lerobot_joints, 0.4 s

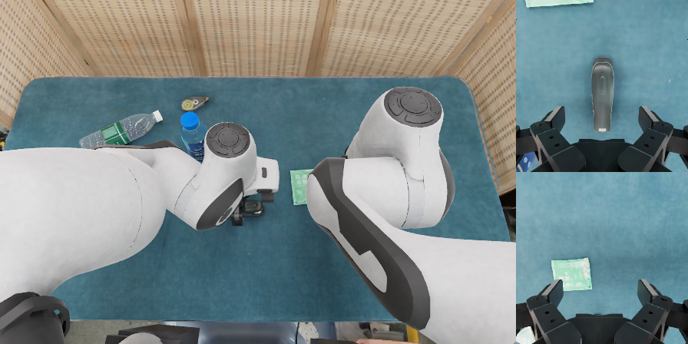R joints -1 -17 11 -154 4 137 48, 394 -181 201, 0 -1 -100, -100 -8 0, 85. L joints -6 6 -19 -151 5 156 10, 388 60 87, 1 0 -100, -100 -8 -1, 85. Camera 147 -10 879, 37 4 -93, 8 -100 0
{"right_j1.pos": -0.6, "right_j2.pos": -16.8, "right_j3.pos": 10.8, "right_j4.pos": -153.5, "right_j5.pos": 3.6, "right_j6.pos": 136.9, "right_j7.pos": 47.9, "right_grip.pos": 100, "left_j1.pos": -6.4, "left_j2.pos": 5.8, "left_j3.pos": -19.2, "left_j4.pos": -150.7, "left_j5.pos": 5.4, "left_j6.pos": 156.4, "left_j7.pos": 10.2, "left_grip.pos": 100}

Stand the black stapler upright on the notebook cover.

{"right_j1.pos": -1.2, "right_j2.pos": -20.4, "right_j3.pos": 11.3, "right_j4.pos": -156.0, "right_j5.pos": 5.8, "right_j6.pos": 136.1, "right_j7.pos": 45.5, "right_grip.pos": 100, "left_j1.pos": -7.0, "left_j2.pos": 7.0, "left_j3.pos": -18.6, "left_j4.pos": -150.0, "left_j5.pos": 6.1, "left_j6.pos": 156.6, "left_j7.pos": 9.3, "left_grip.pos": 100}
